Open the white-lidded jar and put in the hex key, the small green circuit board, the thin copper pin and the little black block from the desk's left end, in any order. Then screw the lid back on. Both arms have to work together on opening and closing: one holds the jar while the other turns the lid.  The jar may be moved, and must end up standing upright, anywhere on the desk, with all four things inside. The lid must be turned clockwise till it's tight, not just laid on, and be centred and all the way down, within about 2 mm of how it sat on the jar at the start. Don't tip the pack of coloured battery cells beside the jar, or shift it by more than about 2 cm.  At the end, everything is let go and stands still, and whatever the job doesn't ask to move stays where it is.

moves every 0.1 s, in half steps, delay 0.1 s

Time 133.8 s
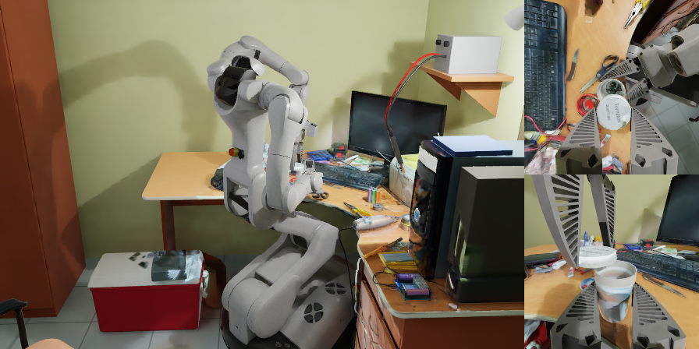C521 R549706767496534594600500505077e506662616 L541689767499600499454499411077e488549786 E500539

hold
L507500498
L511502496
L511502496
L512502494e523484480
L512504492e526480477
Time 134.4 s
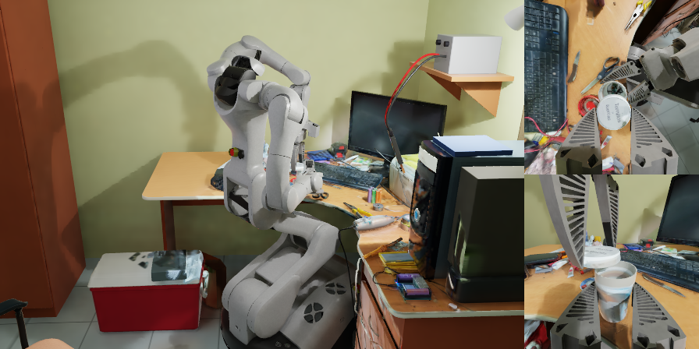C521 R549706768496534594600500504077e506662616 L542689766498600499455498411077e489548785 E500539

L519496495
L514498496
L512502494
L513502493
L512504492e521494483
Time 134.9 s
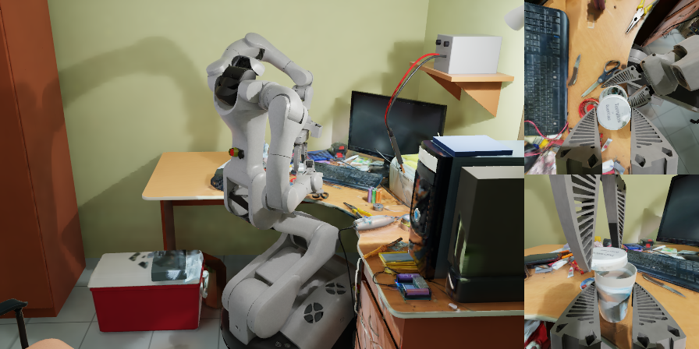C521 R549706768496534594600500504077e506662616 L546689766499600500454499411077e493546782 E500539

L512504492e522492482
L514500496
L514500496
L512504494
L508504493
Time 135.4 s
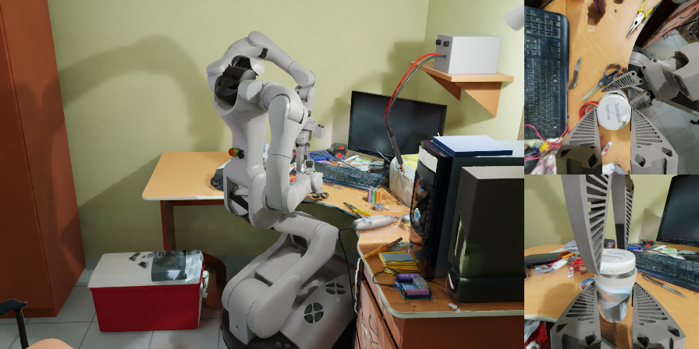C521 R549706768496534594600500504077e506662616 L549690765499600500454499411077e497545779 E500539

L502508494
L502510494
L501512496e513502493
L501514498e512504494
L503514500
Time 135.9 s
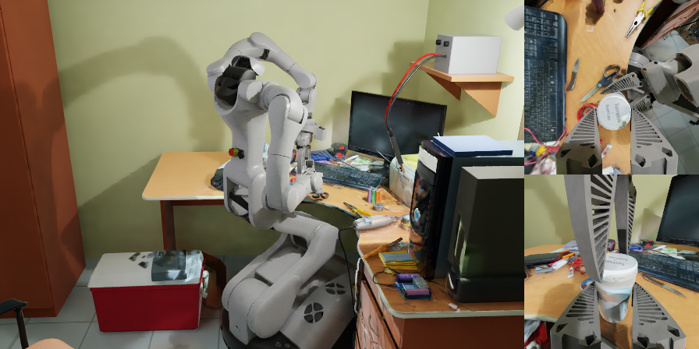C521 R549706768496534594600500505077e506662616 L549692763499600499454499411077e498546779 E500539

L502516501
L502514501
L502512501
L502514501
L502514501
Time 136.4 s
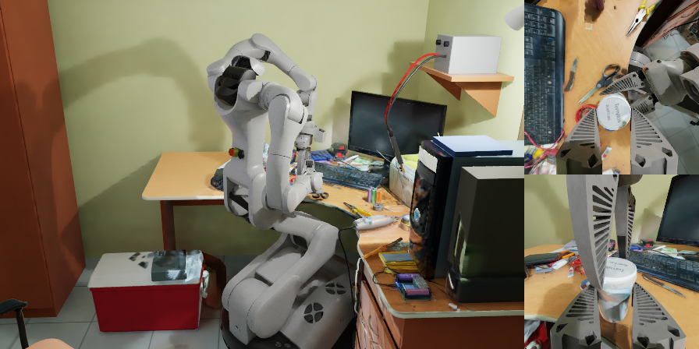C521 R549706767496534594600500505077e506662616 L549695763499600499454498411077e500547779 E500539

L503512502
L503512502
R500496503 L500500500
R500494503 L500500500
R500494503
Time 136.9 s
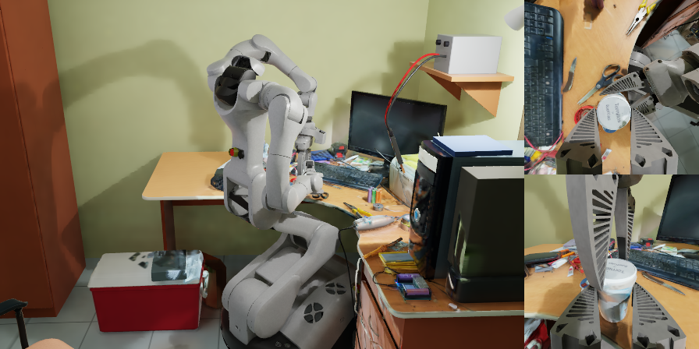C521 R549707767496535594600500504077e506662616 L549695763499600499454498411077e500548779 E500539

R499496502
R499496502
L500502500500512500490
L500502500500524500490
L500502500500532500490
L500500500500538500490
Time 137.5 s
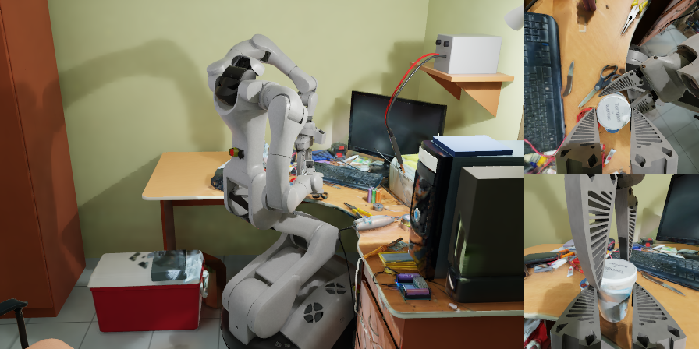C521 R549707767496535594600500504077e506662616 L550695763499600499442498418077e500547778 E500539

L500500500500540500490
L498498499500540500490
L498498499500540500490
L500498497500540500490e494494501
L500500497500542500490e496496502
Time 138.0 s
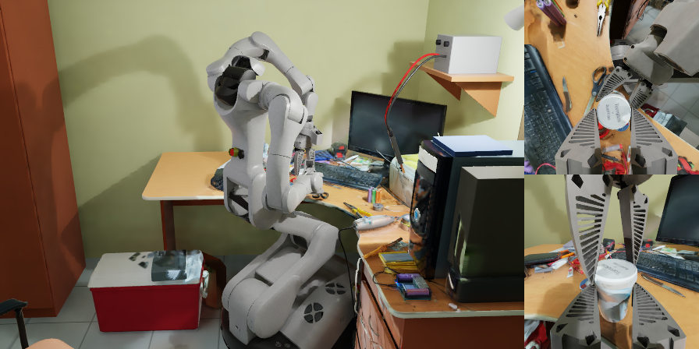C521 R550706767496534594600500504077e506662616 L550695763499600500417498445077e499545777 E500539

L498502499500540500490
L500502497500540500490
L500500497500540500490
L500500497500540500490
L498500499500540500490
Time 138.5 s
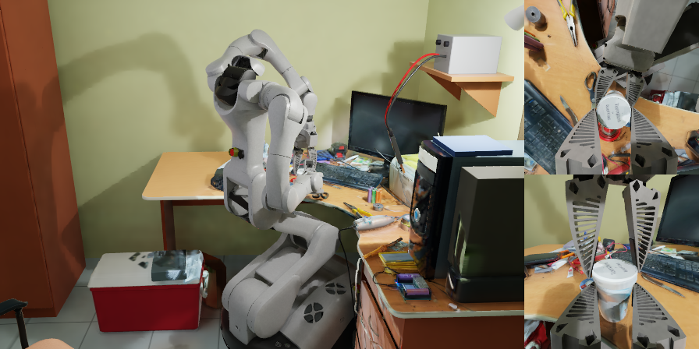C521 R549706767496534594600500504077e506662616 L550695763499600500403499477077e499543776 E500539

L498502499500542500490
L500500500500500500490
L500500500500500500490
L502502501500510500490
L498500499500506500490
